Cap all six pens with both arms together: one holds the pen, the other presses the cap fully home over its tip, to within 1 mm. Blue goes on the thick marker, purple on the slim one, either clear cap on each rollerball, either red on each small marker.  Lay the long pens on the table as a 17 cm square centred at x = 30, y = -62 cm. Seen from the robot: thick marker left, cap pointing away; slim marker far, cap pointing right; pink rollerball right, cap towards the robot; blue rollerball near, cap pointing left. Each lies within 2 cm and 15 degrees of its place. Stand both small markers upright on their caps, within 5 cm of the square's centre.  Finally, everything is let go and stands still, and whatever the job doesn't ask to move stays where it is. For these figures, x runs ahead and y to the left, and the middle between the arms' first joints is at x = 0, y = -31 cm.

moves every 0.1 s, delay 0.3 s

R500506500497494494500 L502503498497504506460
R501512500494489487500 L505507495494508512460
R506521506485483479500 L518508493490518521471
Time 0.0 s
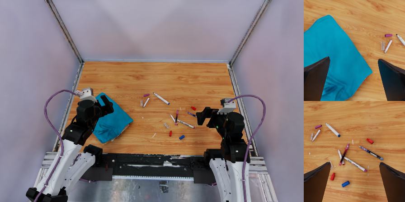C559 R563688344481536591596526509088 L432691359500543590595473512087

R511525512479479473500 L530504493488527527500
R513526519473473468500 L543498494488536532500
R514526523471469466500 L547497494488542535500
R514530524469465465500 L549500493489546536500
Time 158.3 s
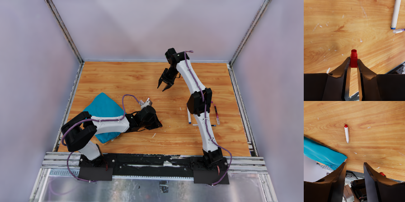C559 R509714398462593502584535458030 L508730346555571544580439500011

R480541491494503496500 L512471517506500487490
R492537497495503496500 L511476511504501490490
R498521504499503498500 L511478508504501491490
R498508508502503500500 L511479507504501492490
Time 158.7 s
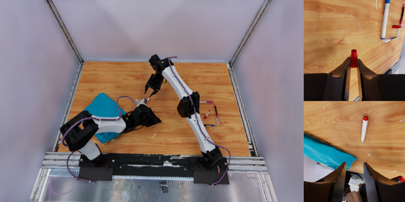C559 R489723391463593497585532459030 L507730353562560550569428502011

R499507506 L511480507504501492490
R500507504 L511480508504501492490
R501505503 L510481507504501493490
R501504503 L508484506503500494490
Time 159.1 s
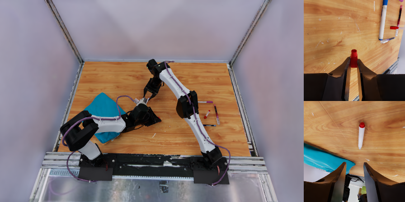C559 R488729390465593494585529457030 L507729354563559550568427501011

R501504502 L506488504502500496490
R501502502 L503493502
L501497501
R500498501
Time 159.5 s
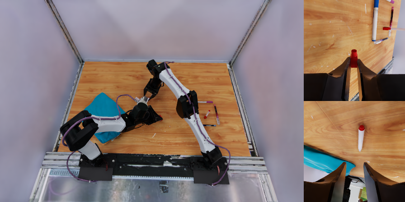C559 R488731391465594494585529456030 L509725355566555551564423499011

hold
hold
hold
hold
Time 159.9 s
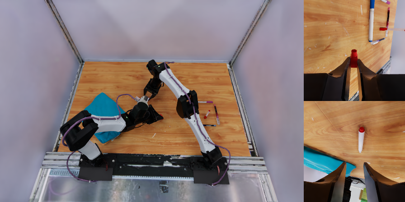C559 R487731391465594495584529455030 L510724356567553551563422498011

hold
R499504503501499501489
R497507506503499502489
R497515505502499502492
R498521503
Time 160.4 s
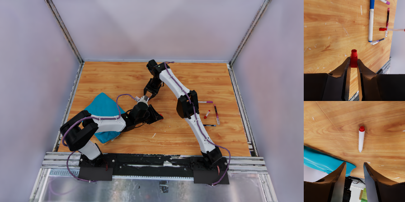C559 R487730391465594495584529455029 L510724356567553551563422498011

R497521502501499501500
R497520502
R496514503502498501500
R497512501
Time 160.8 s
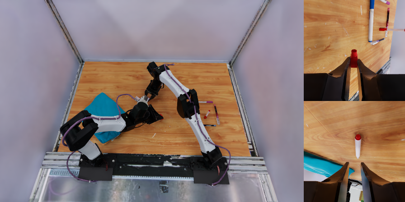C559 R488735391466594495584529455020 L510724356567553551563422498011

R497507501
R498508500
R499505499
R498502500
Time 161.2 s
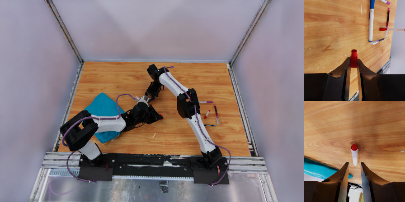C559 R488740391465594495584529455020 L510724356567553551563422499011

hold
R498499500
hold
hold
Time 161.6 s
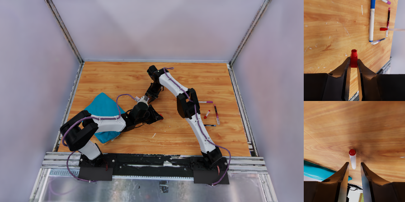C559 R488742391466594495584528455020 L510724356567554551563422499011

hold
R499499500500499500480
R499499500500500500480
R500499501500500500489
R500499500500500500493
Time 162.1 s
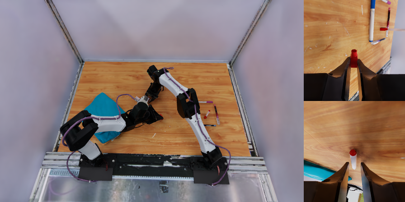C559 R488742391465594495585529456016 L510724356567554551563422499011

R500499501500500500493
R500499500500500500493
hold
hold
R501500498499500499493
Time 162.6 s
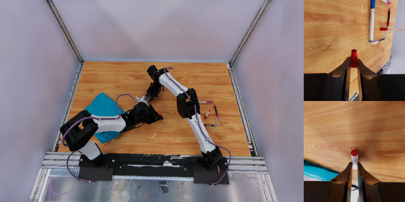C559 R488742391465594495585529456007 L510724356567554551563422499011

R502501497
R504497494497500498493
R506493491495500497493
R505481492496500498493
R503471494497499499493
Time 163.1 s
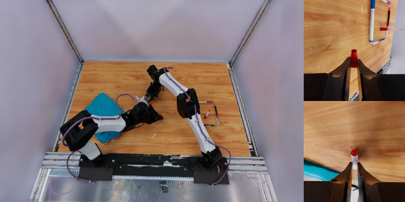C559 R488742391465594495585529456007 L510724356567554551563422499011

R500470498501494502493
R498470502504490504493
R506485493505479505493
R515500483504470505493
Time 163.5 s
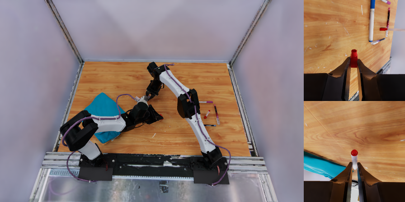C559 R488735391465594495585529456007 L510724356567553551563422499011

R529508470504460504493
R534493473510454510493
R531478482516456515493
R526474487519459518493
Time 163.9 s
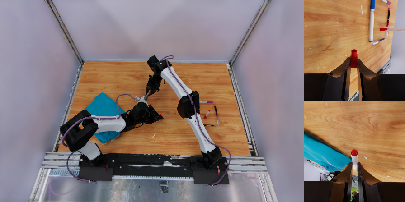C559 R489724390461592496590537476007 L510724356567553551563422499011

R519485486514468514493
R513498483509476511493
R507507482504485507493
R504511481500491505493
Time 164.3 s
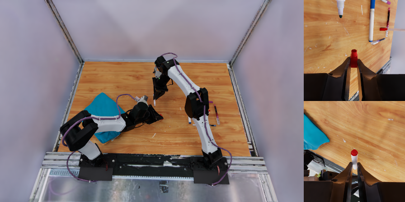C559 R501718383456589490588545515007 L510724356567553551563422499011

R501507487500496504493
R498504491500498505493
R496503495500498504493
R495503497500499504493
